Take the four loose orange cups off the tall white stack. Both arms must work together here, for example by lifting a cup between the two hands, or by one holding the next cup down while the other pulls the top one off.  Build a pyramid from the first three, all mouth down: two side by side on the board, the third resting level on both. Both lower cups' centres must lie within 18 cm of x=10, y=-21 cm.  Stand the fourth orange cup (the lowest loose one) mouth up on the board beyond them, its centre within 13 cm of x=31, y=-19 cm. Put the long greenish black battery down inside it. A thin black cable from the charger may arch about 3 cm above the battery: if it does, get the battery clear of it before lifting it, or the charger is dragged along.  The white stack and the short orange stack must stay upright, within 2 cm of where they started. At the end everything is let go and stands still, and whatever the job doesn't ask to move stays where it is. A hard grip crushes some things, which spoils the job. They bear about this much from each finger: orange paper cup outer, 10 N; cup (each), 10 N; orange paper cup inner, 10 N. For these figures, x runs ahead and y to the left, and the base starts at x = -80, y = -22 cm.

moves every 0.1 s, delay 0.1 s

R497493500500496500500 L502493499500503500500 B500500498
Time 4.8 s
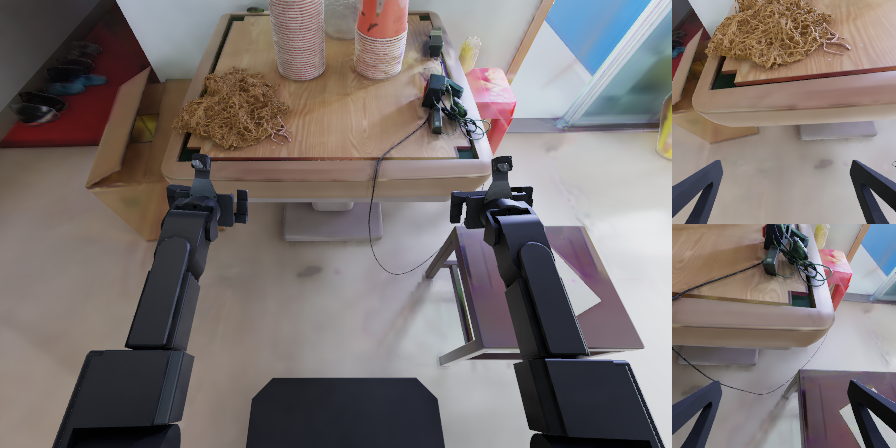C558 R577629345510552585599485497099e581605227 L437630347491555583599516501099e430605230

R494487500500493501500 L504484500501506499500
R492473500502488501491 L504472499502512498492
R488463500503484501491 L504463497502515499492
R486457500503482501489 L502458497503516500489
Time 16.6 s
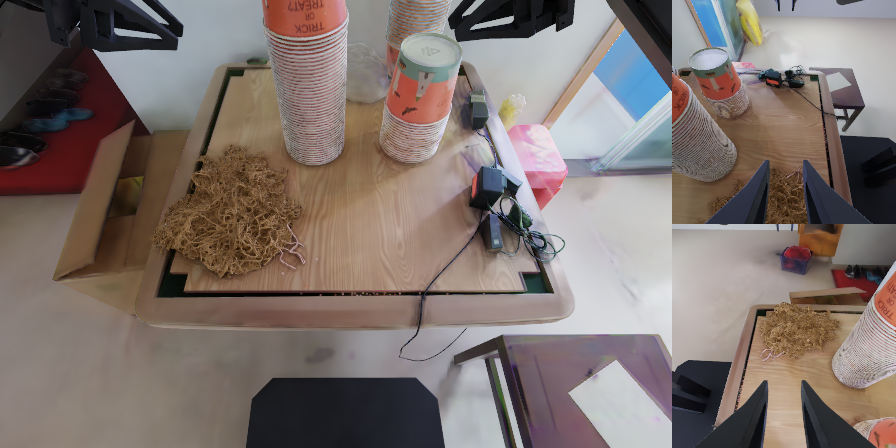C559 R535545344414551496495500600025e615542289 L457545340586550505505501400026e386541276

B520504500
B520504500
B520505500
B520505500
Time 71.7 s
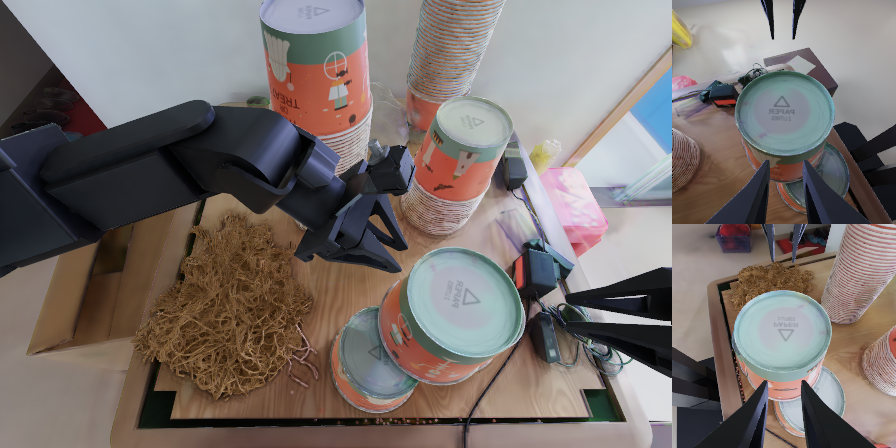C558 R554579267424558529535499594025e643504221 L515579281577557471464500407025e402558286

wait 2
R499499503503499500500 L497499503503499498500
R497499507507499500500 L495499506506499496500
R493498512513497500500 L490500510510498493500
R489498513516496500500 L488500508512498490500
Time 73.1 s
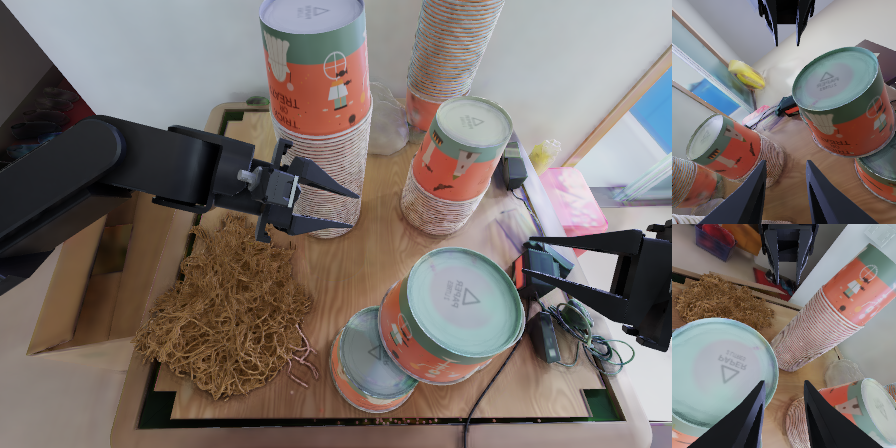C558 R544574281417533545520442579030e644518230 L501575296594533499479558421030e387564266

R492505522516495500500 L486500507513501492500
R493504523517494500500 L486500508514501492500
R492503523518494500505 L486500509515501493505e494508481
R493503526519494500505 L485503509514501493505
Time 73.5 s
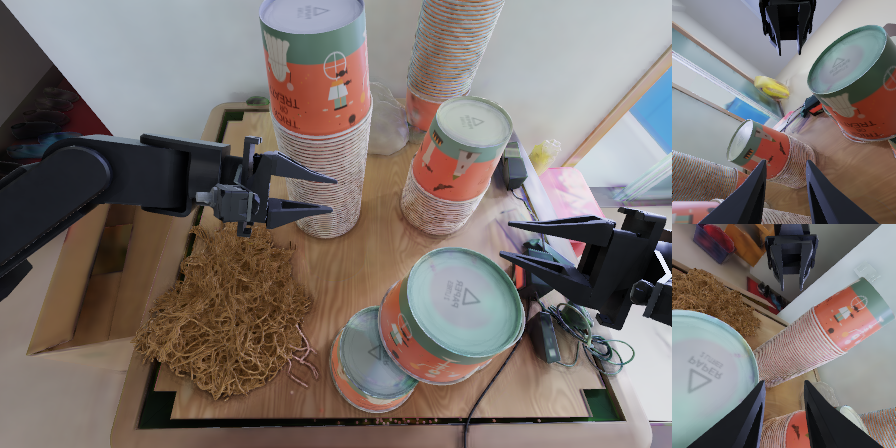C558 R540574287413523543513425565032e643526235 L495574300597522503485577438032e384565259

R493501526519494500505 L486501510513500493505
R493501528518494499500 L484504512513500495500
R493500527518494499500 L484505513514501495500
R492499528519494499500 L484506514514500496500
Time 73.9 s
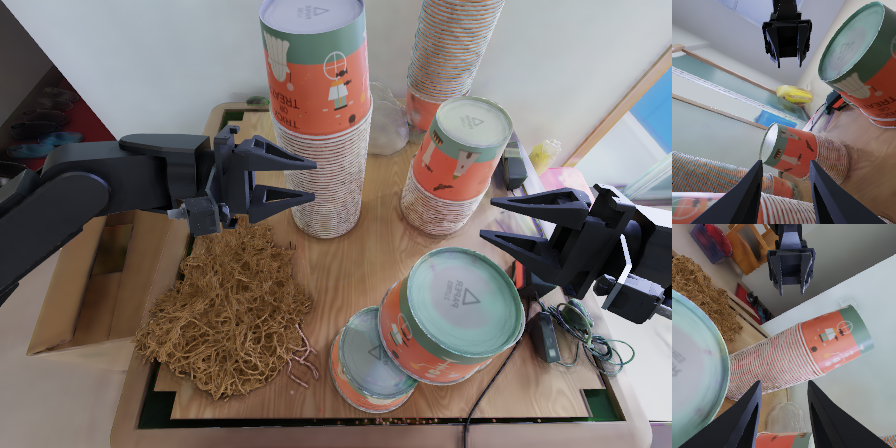C558 R537573292409513538507413548036e642533240 L491572303599512504491589456036e382566255

R492501527518493499500 L484507513513500497500
R492500528518493499500e491525516 L484506513513501497500
R493500529519494499505e490525516 L484506514514501497505
R493501528518494500505 L484507515514501497505
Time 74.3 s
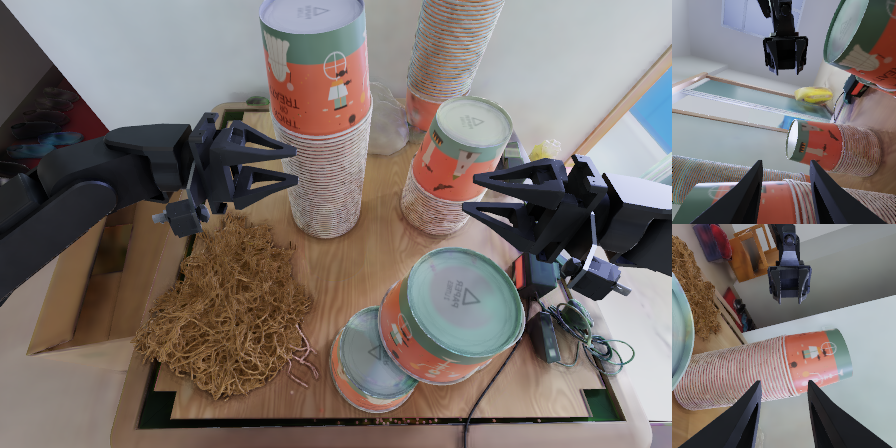C558 R533571299404505529502403524037e639540245 L485570308600504502497598478037e381567252

R492504526516494499505 L485508514514501498505
R492502529518494498500 L486507515514500499500
R491499529518493498500 L486506514514501499500
R492500530517494498500 L487506514515502498500
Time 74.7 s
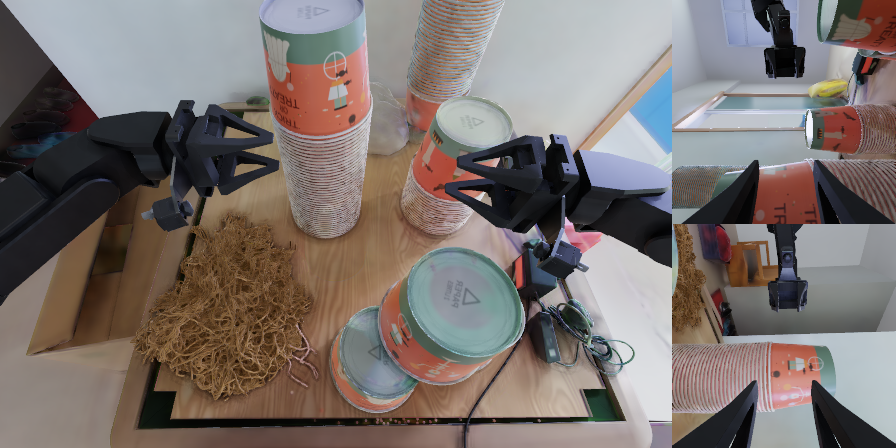C558 R529571306401500516499400498041e635547253 L477570313600501499499600505042e381567252

R492499529518494498500 L488505515515501499500
R491499529518494498500 L488504516514501500500
R490499530518494498505 L487503515515501500505
R490499530518494498505 L488501517516501500505
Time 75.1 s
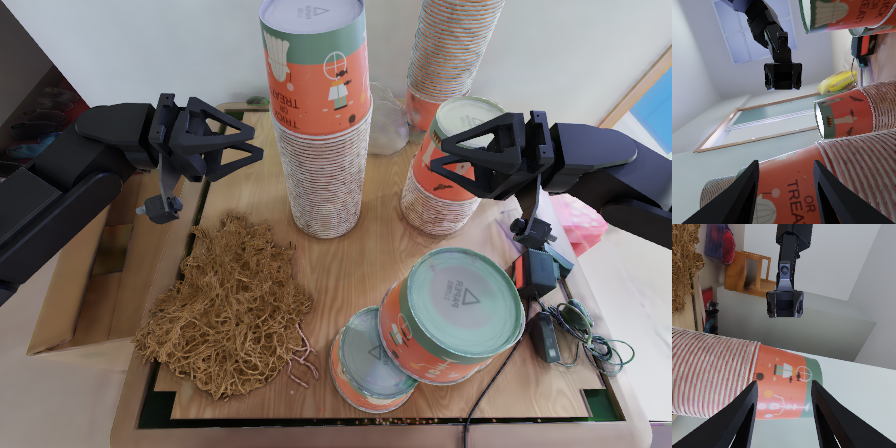C558 R525570313400500504499404472043e629552261 L472570317600500496501596529044e383569253

R491500530517494498505 L488502517516501501505
R491500531517494497500 L489501518516501502500
R490499535518495497500 L491501521516500502500
R489497538518495497500 L493501523516500503500
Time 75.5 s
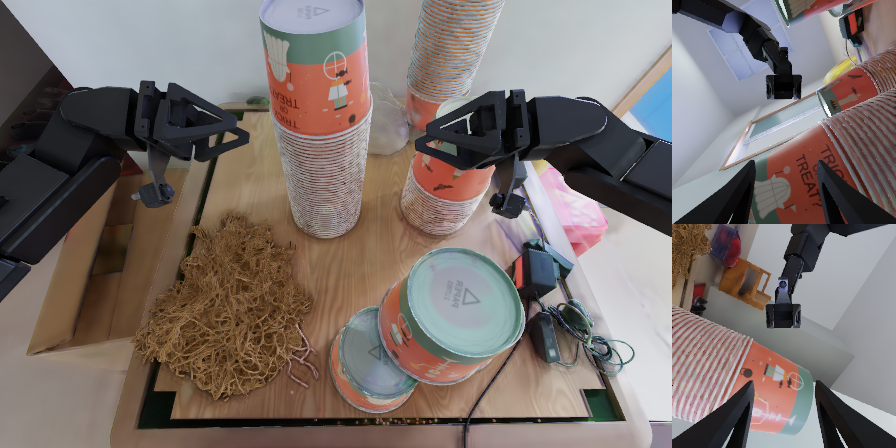C558 R522570320400503494501412452047e623555269 L467569322600504493500587549048e385569256

R489498541517495497500 L496501527515501503500
R489499544517496497500 L497500530516501503500
R490500547517497496505 L499500534516500503505e514490530
R491499546515497496505 L501502533513499503505e512486530
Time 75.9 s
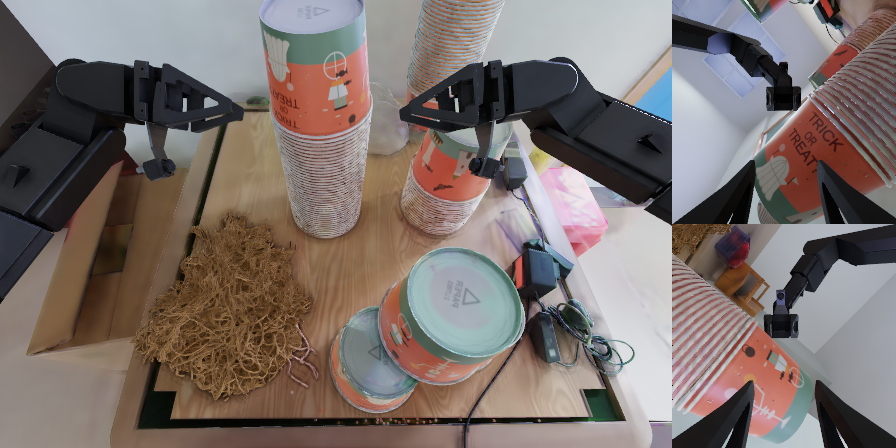C558 R518568331402509484504428431048e613556280 L465567331599510493498571570049e389569264

R494499537510499498500 L502507524507499505500
R495500533508500498500e474500520 L504508519505500503500
R496503527507499497500 L506508516506501503500
R493500527506500499500 L507505518505500503500e509487519
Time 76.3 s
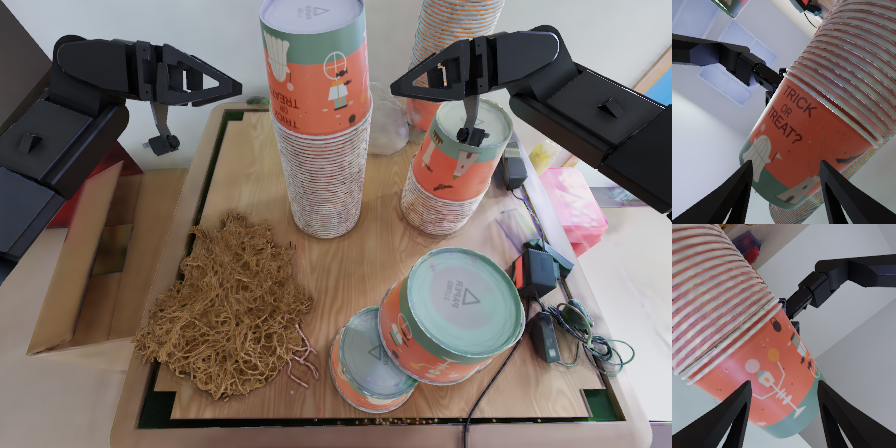C558 R517568342403515481506439421051e603556289 L464567340599515495495560580052e392565272

R493497523506500499500 L506504515504500503500e505484517
R496499520505500498500 L503508511502501504500
R497501515503501498500 L501508507
R495500513502501499500 L503508506500500502500
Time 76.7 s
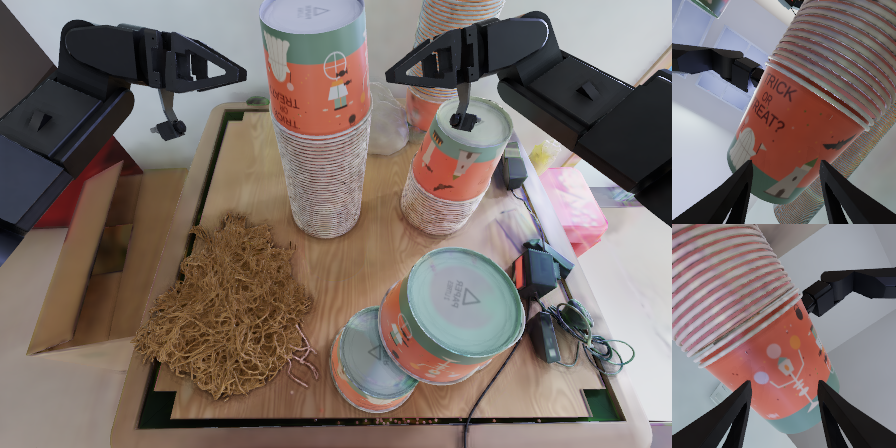C558 R516568348404517480507445417051e597555293 L464566346598517497493555584052e394560278

R495500511503500499500 L507506505502501502500e503491509
R494498513503500499500 L507504506503501502500e504488511
R494497514503500499500 L504506506502501503500
R495498513503500499500e486488512 L502507507
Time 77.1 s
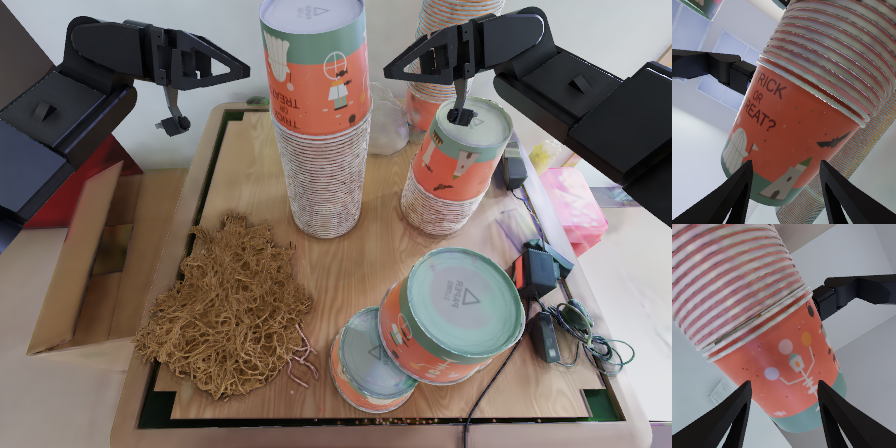C558 R515568350404519480507448415051e594554295 L465566348598518497493551586052e395558280

R495498510e489490509 L503508504
R496502506 L506506501
R496504503 L506505499
R496505502 L506505499
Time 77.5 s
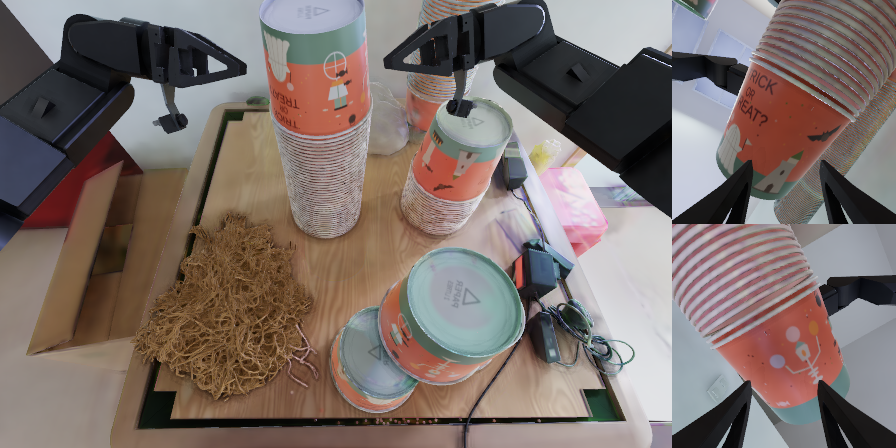C558 R515566353404519481507451413051e592551297 L464566349598519498492550586052e395557281

R495504502 L506505499
R495502501 L506506499
R497501501 L505505500
L502503500
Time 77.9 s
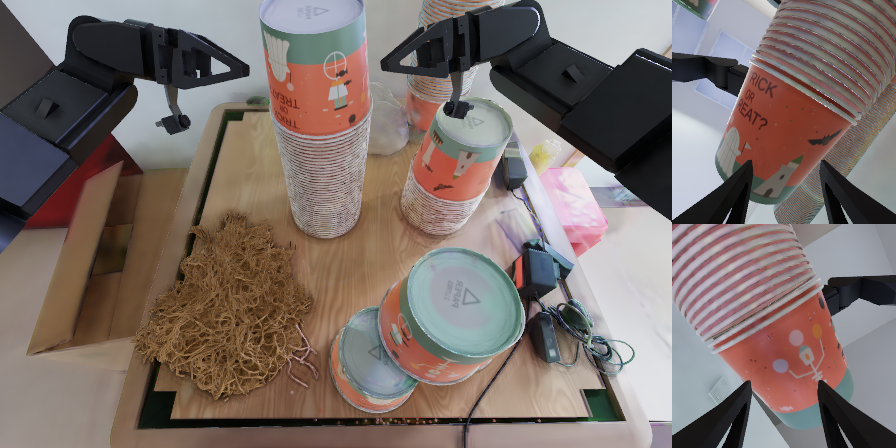C558 R514567353404519481507450414051e591551298 L465567349598519497493551586052e396557281

Le499496501
hold
hold
L498499501
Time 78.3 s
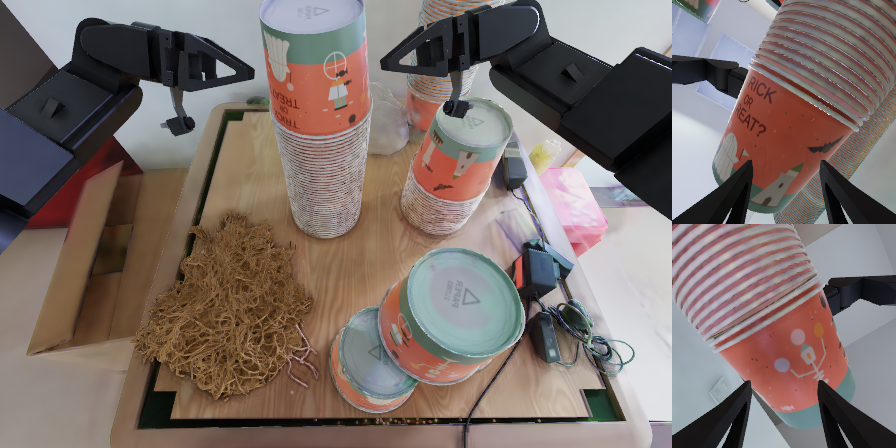C558 R514567353404520481507450414051e591551298 L466568349598520496493551586052e396557282

L498499501
hold
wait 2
R491499500 L507499502501500501500
R483498501 L515498503
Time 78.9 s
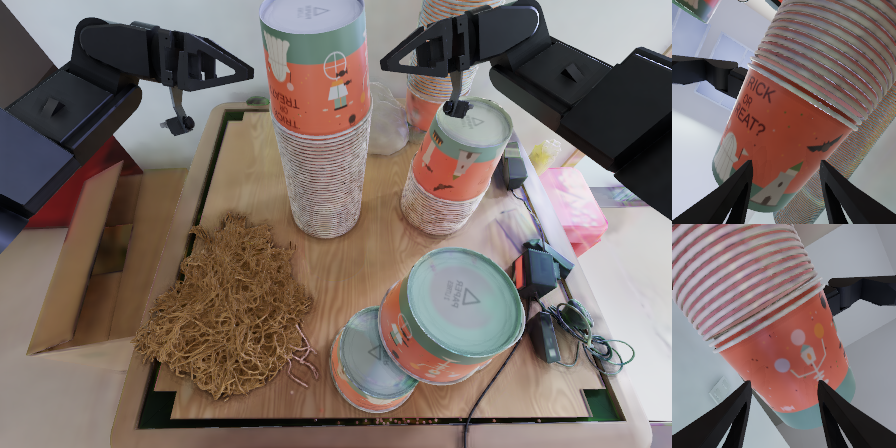C558 R514567353404520481506450414051e591551298 L466568349598520497493551586052e397557282

R478496499 L521498502
R478496498 L525499500
R484497498 L524499498
R487497497 L521497497
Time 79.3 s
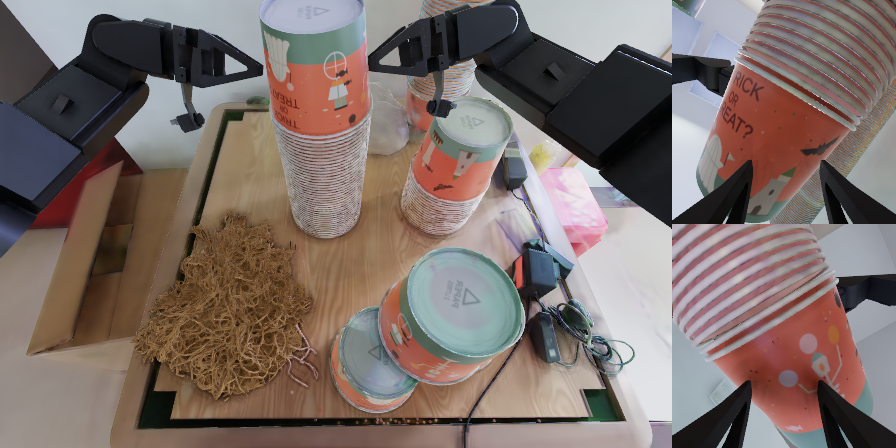C558 R506568354404521482506450414051e588551299 L471568352598521499490551586052e398557283

R491496497 L514497497
R495497497 L510498497
R495497496 L508498497
R495497496 L508498497
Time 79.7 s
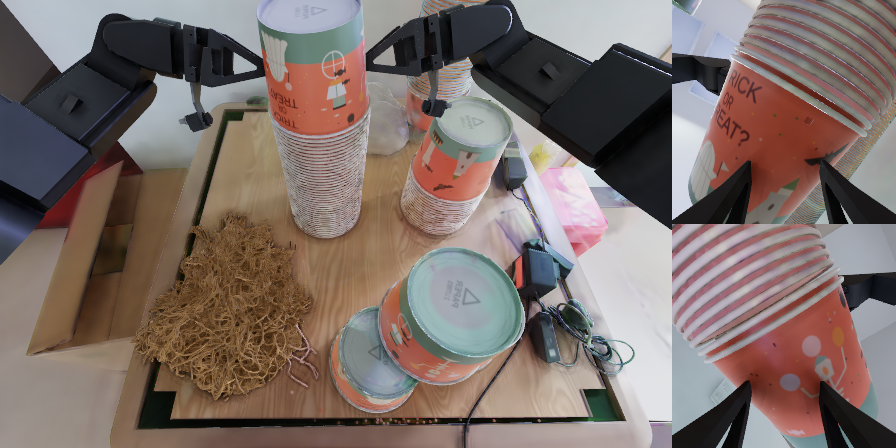C558 R505568354404521482505450414052e587551300 L473568352598521499490551586052e399557284

R496497496 L508498497
R495497496 L508498497
R495497496 L508498497
R496497496 L507498497
R496497496 L507498497
R496497496 L507498497
R496493496 L507494497
R496490496 L507490497
R495479496 L507479497
R494469496501497502500 L506471497
R493452494501497503500 L505455497502501498500
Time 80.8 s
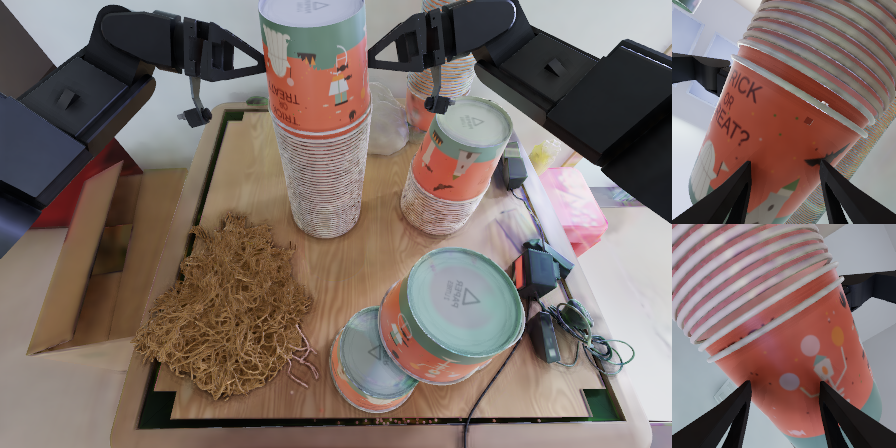C558 R506565355404522483503448414052e588550300 L473565352597522498490551585052e399556284

R493443494502497502500 L505447496
R494434492503496502500 L506438494502503499500
R494432492503497502500 L506435494502503499500
R494438491503497502500 L506441494503503499500
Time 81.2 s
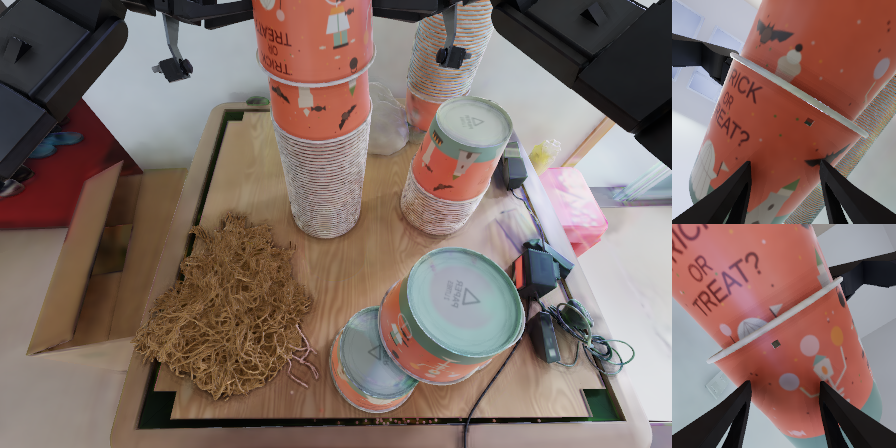C558 R506542356404521483503447415052e592540301 L473542353598522499489552585052e395546286

R494445491503497502500 L507449493503503499500
R494468492502497501500 L506473495e498483503
R494485491502497501500 L506490494e498491501
R494496492500497502500 L505505495
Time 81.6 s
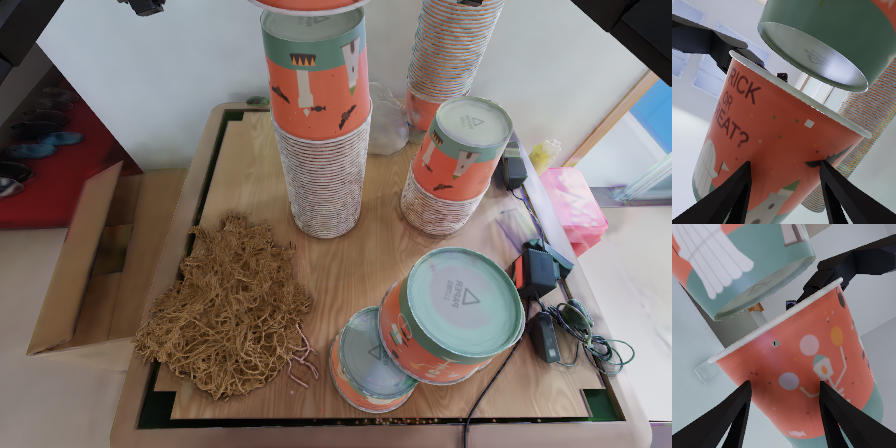C558 R506529356404521483504450414052e593532302 L473527353598520499491549587052e394539287

R494498493500497502500 L506506495
R494499493 L506507496
R494498494 L506506496
R494498494 L506506496
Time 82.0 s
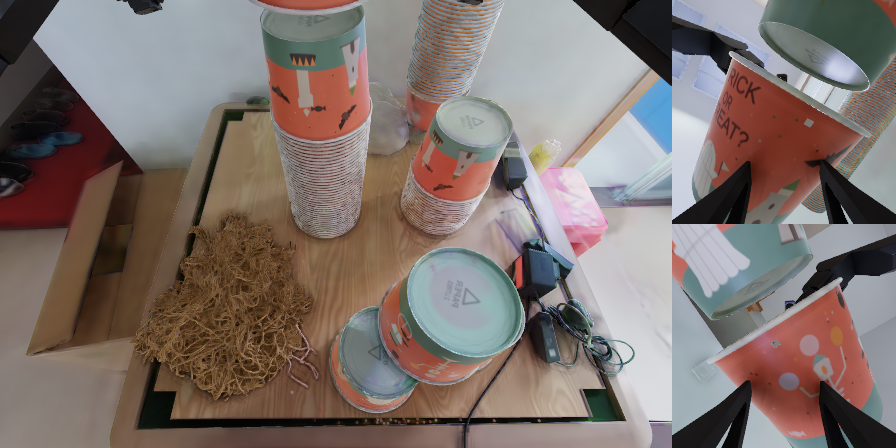C558 R506528355404521483504450414052e595532301 L473527352598520499491548587052e393538286

R494498494 L506506496
R494498494 L505506496
R494499494 L505506496
R494498494 L506506496
R494499494 L506506496
R494499494 L506506496
R498498485496498501500 L509506487494501500500
R501497476493498501500 L512505478491501499500
R506497462491497501500 L517505463489504499500
R508499457488498501500 L519507458486504499500
R509501452487497500500 L520508455486504500500
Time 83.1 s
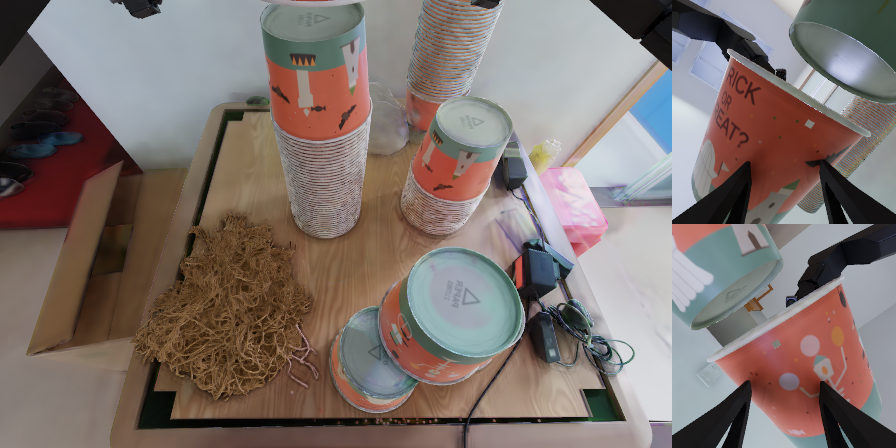C558 R509527348403517483503438422052e602533296 L477525345599517499490562578052e389538283

R508501451487497500500 L520508454487504500500
R504501462492497500500 L515507464491504500500
R504502461492496499500 L515508464490504500500
R505501460487497500500 L516506463486502499500
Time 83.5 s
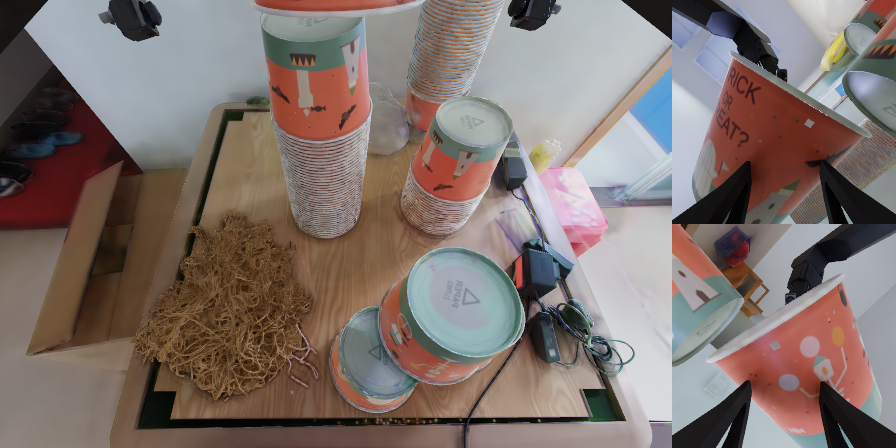C558 R514526336403514482502426433052e613533288 L481525333599514496492573568052e385538278

R506502458489497500500 L516508461488503499500
R506504458488497500500 L517509459487504499500
R506504456485498500500 L517510458483503499500
R504505462488497499500 L515510464487503500500
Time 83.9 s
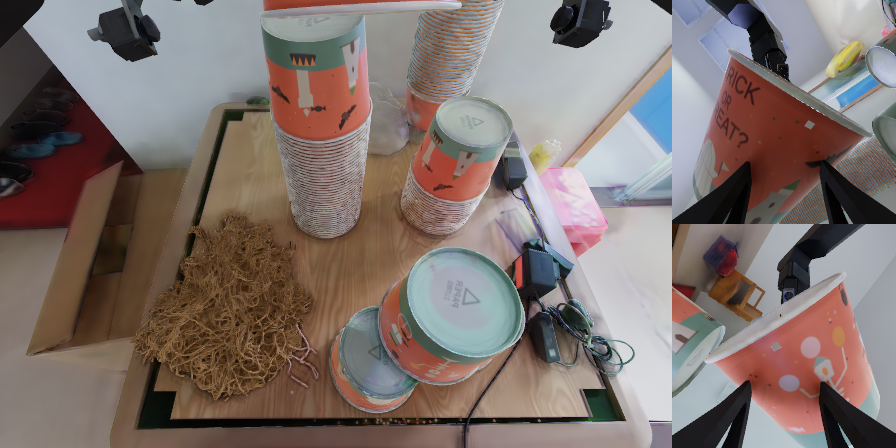C558 R518525326402510481502416446052e620532281 L486524323599510495494583555052e382538274

R503507463487497499500 L513512466486503500500
R502507465482498500500 L513512468481502499500
R502513465481498499500 L512518469480502499500
R500515472481499499500 L510520475479502499500
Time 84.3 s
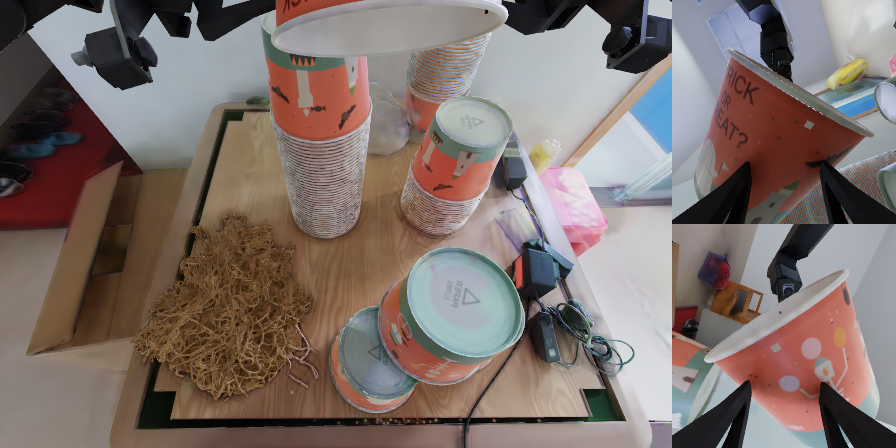C558 R521527316402506482501406465052e627531273 L489525313600506494497593536052e380538271

R497517480480500500500e505509490 L506522484479501499500
R496518484480500500500e503510493 L505523488479501499500
R495516486480500500500 L504522490478500499500
R496514487481500500500 L504520491479500499500
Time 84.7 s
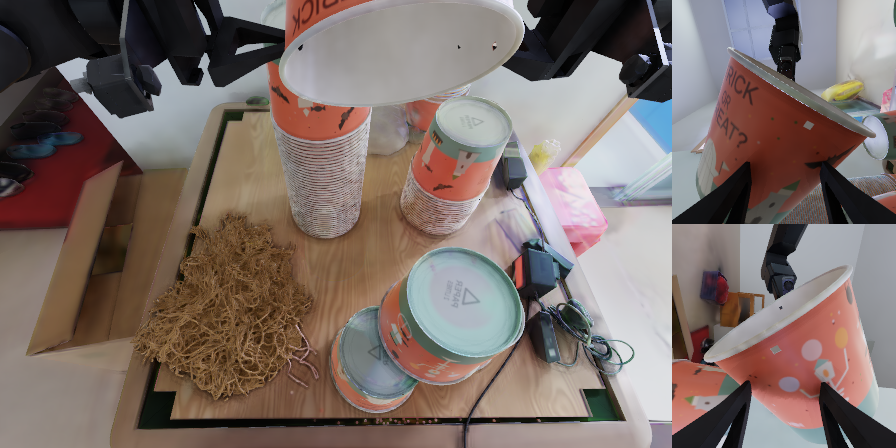C558 R522533313401501486500400496052e630533268 L491532310600500496500600505052e379541268

R496516486480500500500 L504521491479500500500e500512495
R496519487479500499500 L504523491479500500500e500513495
R496517487480500499500 L504520491479500499500
R497516489480501499500 L504519491479500500500
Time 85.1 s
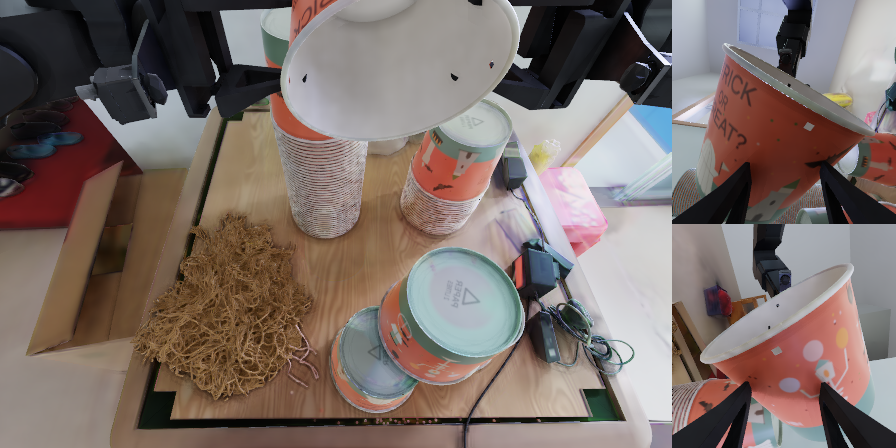C558 R522539312400498490500403524052e631534266 L491538310600498499502597477052e378543267

R496517488480501498500 L503521491479500500500
R496518488480500498500 L503522491479500500500
R496517488480500499500 L503521492479500501500
R497517489480501499500 L503521493479500501500
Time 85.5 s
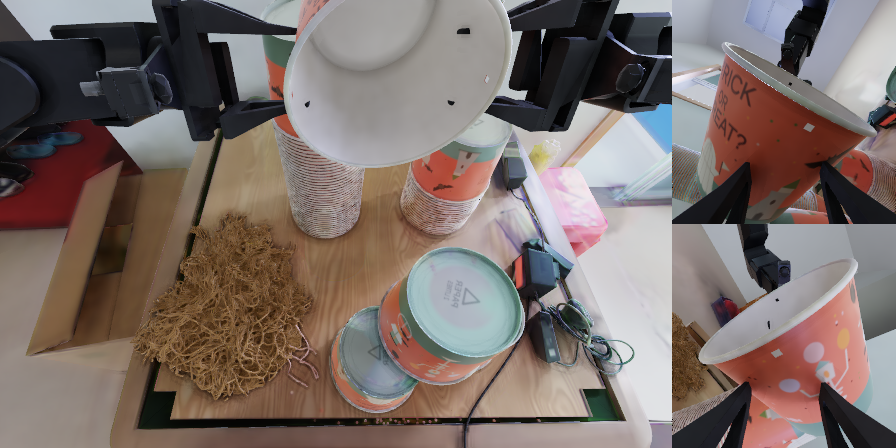C558 R523545311400498496499413550052e632534265 L491543309600498503503587451052e378545266

R496517489479500498500 L502522494479500501500
R496516489479500498500 L502523494478500501500
R496516490480500498500e499509499 L502522495478500502500
R497516491480500499500e499509499 L503523496478500502500
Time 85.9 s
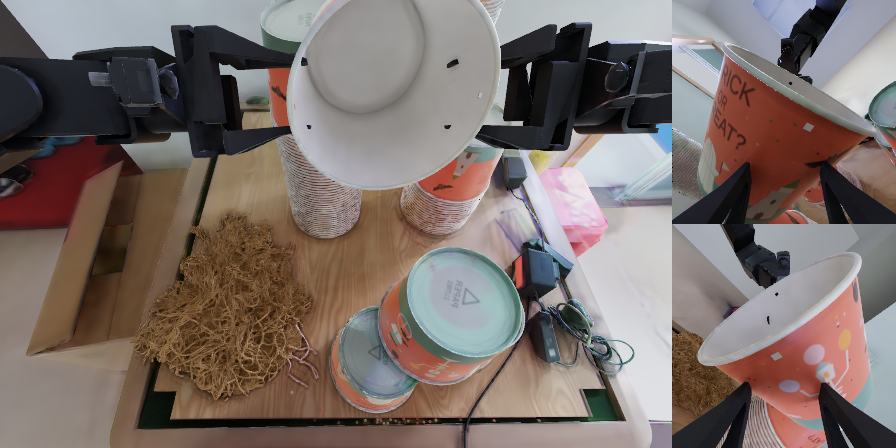C558 R523550309400501499499429570052e632534264 L491548308600499504503573431052e378545265

R496515492480500499500 L502522497478500502500
R496513494480500498500 L502521497478499502500
R496515494480500498500 L502522497479499502500e503510499
R496515494480500498500 L502522496479500502500e503510500
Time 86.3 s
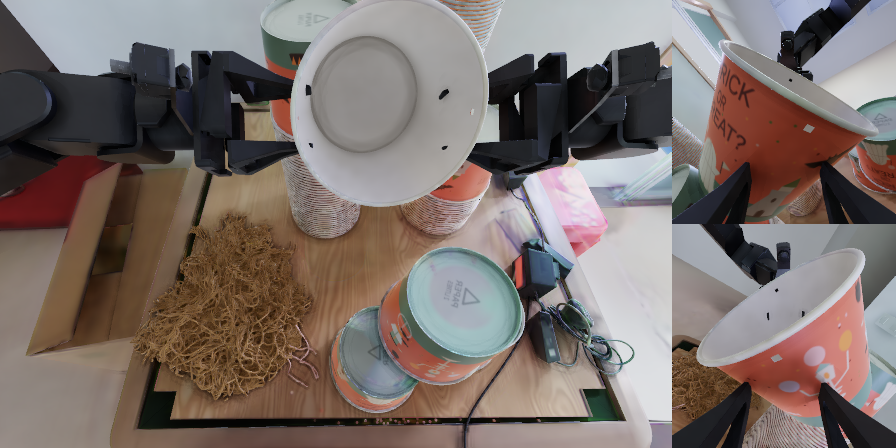C558 R523557308400505502499452588052e632536264 L491554307600503506503550413052e378546265

R497515495480500498500 L502520497478500502500
R498515497481501498500 L503520498479500502500
R498515498481501498500 L503520498479501502500
R498514498480500498500 L503520499479501502500
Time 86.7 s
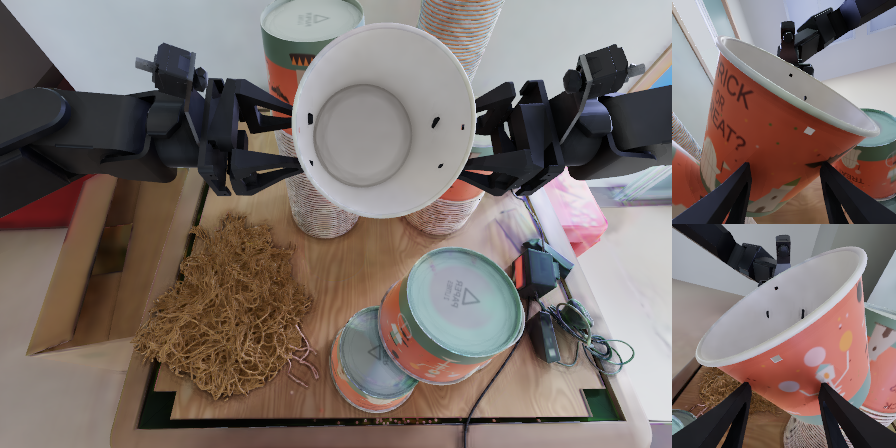C558 R523563306400509502500478598052e632536265 L491561306600508505503523403052e378547265

R497514500480500498500 L503520499480501503500
R497514501481500498500e495507507 L502518499480501503500
R497515500481500498500e495507506 L502517499480501502500
R498516500480501498500 L503517499480501502500
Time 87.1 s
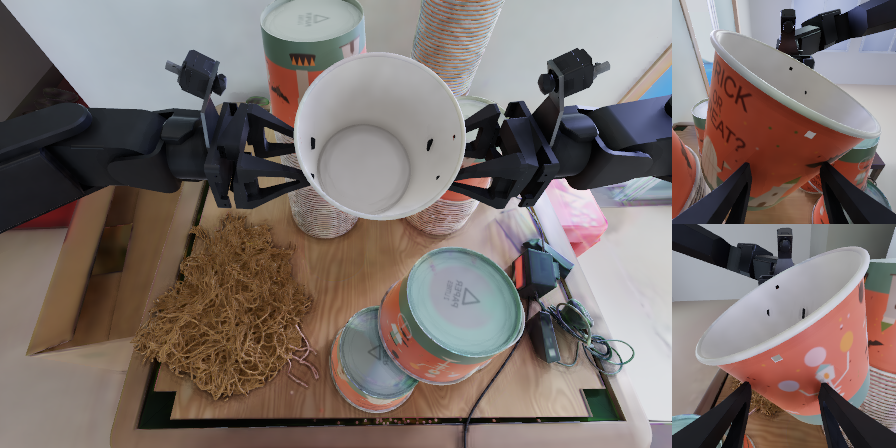C558 R523568305401513499500509600052e630537267 L491568306599512501502491400052e380547267

R498518500479500498500 L503518499480502503500
R498518500480500498500 L503517499480502503500
R497523503483499496500 L502523502482502504500e508508507
R497527503485498494500 L501528502484503505500e510511508
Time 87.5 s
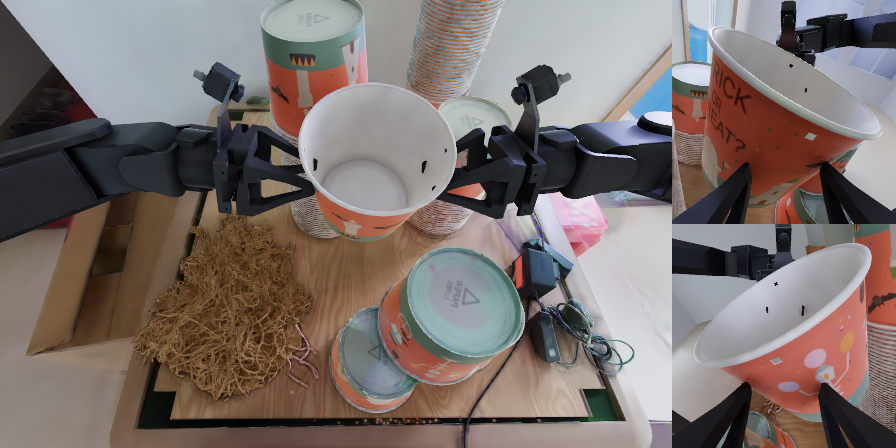C558 R524575304401516495501534594052e629538269 L491574305599516495501467406052e382547270

R496533507489498493500 L501535505488502505500
R496536509494497493500 L499542504492503507500
R497527509496498495500e488514511 L500535503494502506500
R497529509498499496500e488517509 L500535503496502505500
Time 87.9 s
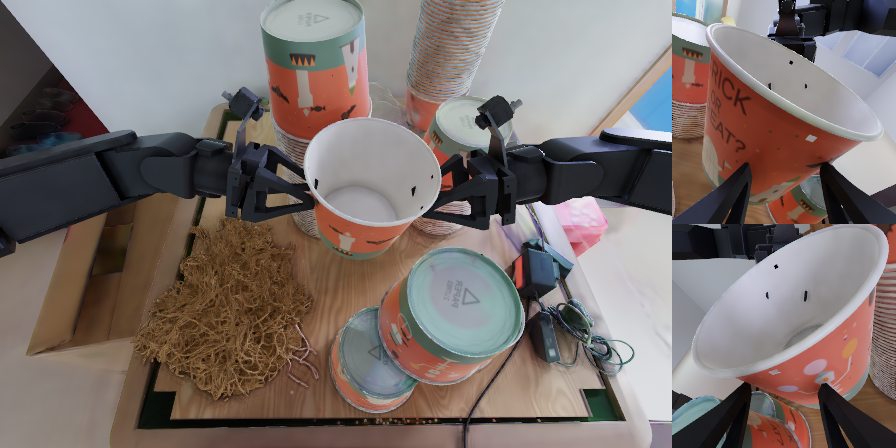C558 R523589305405527487501546589052e624541275 L490586307596525489501455411052e386551274

R497533506499498496500 L500538502498503505500
R496538509499498494500 L500545503497503507500
R496523508499500497500 L500531501497501505500
R498526504498500497500 L501530499498501503500
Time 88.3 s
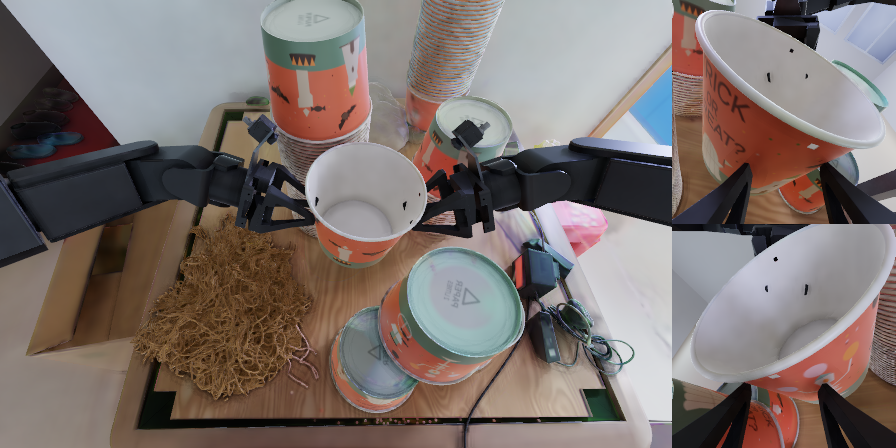C558 R523599307407532484501546589052e620546278 L490597309594531485500455411052e389554276

R499533501499498496500 L501535497498502503500
R497541503498499496500 L502543499497501504500
R497541503498499496500 L501544499497501505500
R499541502499499496500 L501543499497502504500
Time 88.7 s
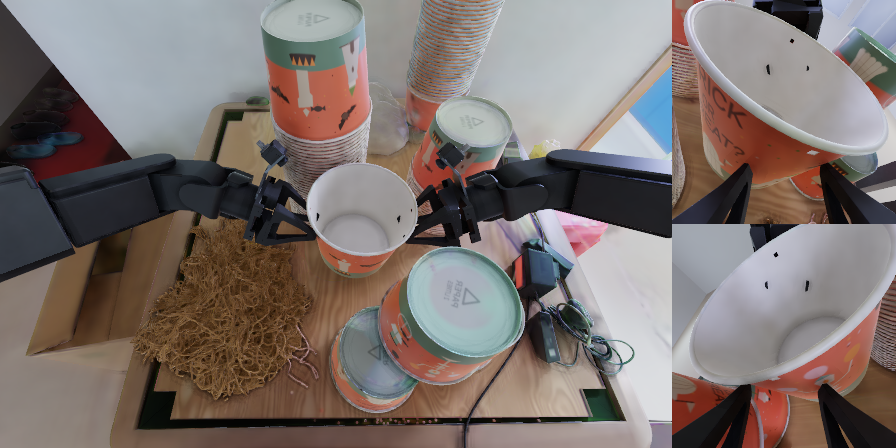C558 R523610307409537481500546589052e615551280 L489609309591537482500455411052e393558278

R499540503498500496500e484524502 L501543499498501504500e517524500
R499540502498500496500e483526501 L502543499497500504500e517525499
R498539504499500496500 L501542499497500504500
R498529508 L501532502499500503500
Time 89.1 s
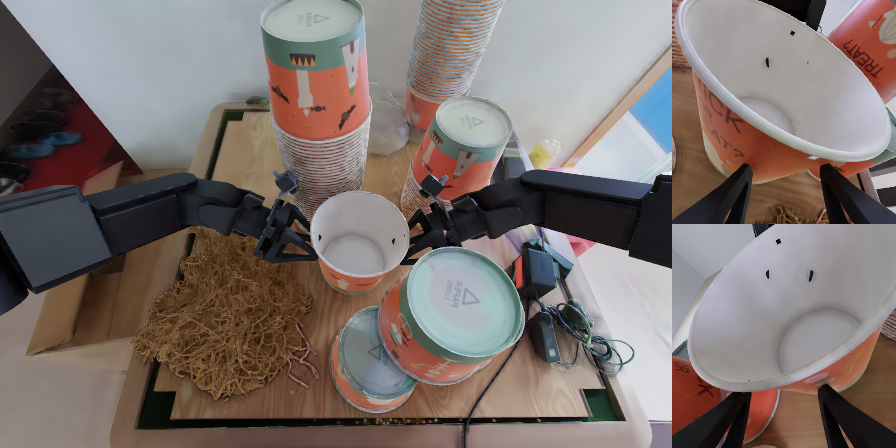C558 R523628305414544476499547588052e609559282 L489627307587543476499454411052e400566279

R498521508 L501524503
R499519505500502500500 L500521500
R499518504 L501520499
R498515505 L502518499
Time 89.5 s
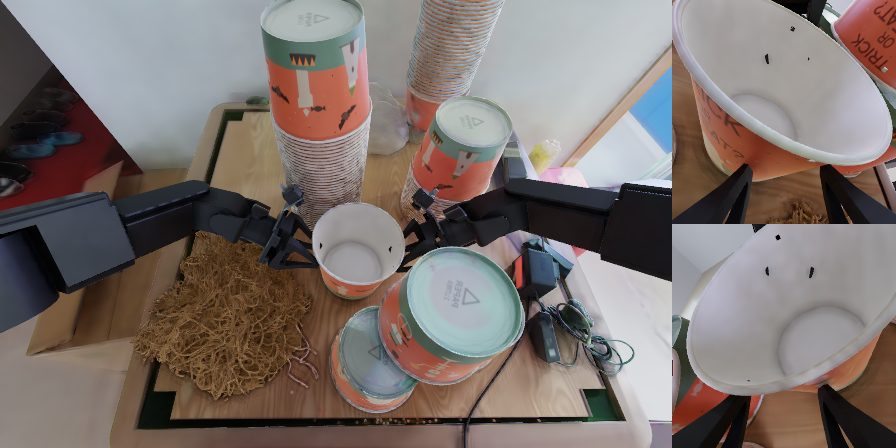C558 R523635305414546475499546589052e605563283 L489634308586545476499455411052e404569280

R498508505 L501511499
R499505503 L502507499
R508503501 L493504499
R516503501 L484504499
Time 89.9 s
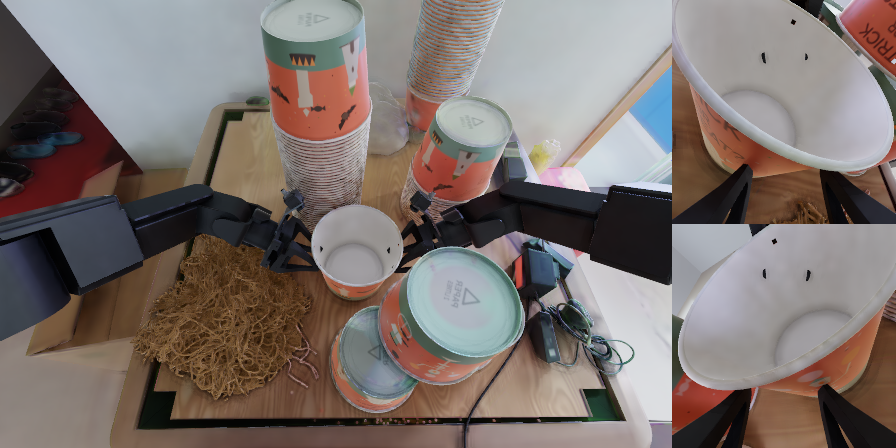C558 R523637306414545476499546589052e603565283 L489636307586544476498454411052e406571280

R516504503 L484505500
R521504508501504497500 L484504501499498502500
R525502509502504497500 L482503500500498503500
R527500509503504497500 L482501501501498502500
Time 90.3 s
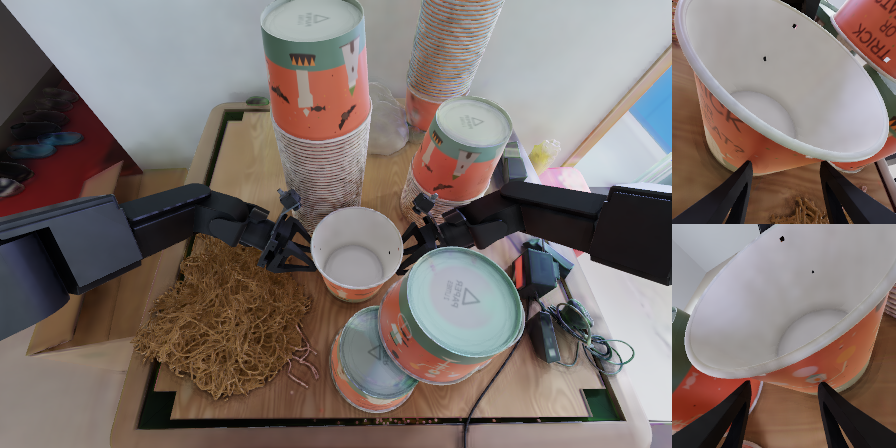C558 R525637305414544474497546589052e604565283 L488636307587543475497454411052e405571280

R525499509502504497500 L485499500
R520499507502504498500 L489498500
R517498507502503498500e511498492 L490498500501498501500
R517497507502503498500 L489498501
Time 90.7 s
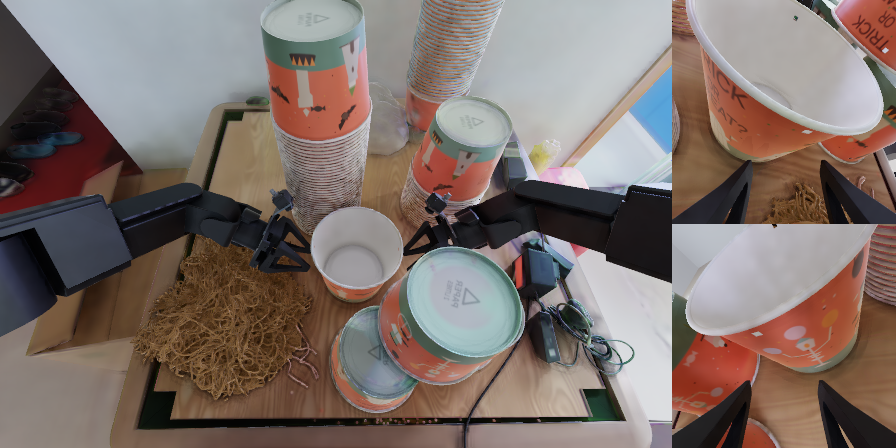C558 R531637307416548477500543590052e607563281 L484636307586545476498456410052e402569279

R516497506502503499500 L489497500
R516500501501503499500 L490499500
R513500502501503500500 L491500501
R510500501 L492500502
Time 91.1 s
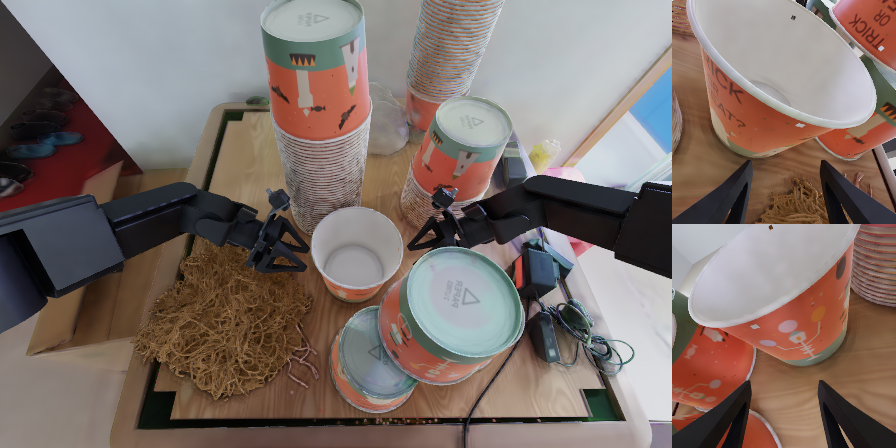C558 R533637308416549478501541591052e609563280 L483635307586546476499456410052e401569278

R508501501 L492500502
R508500501 L492500502
R508500501 L492500502
R508500501 L495501501e497503495
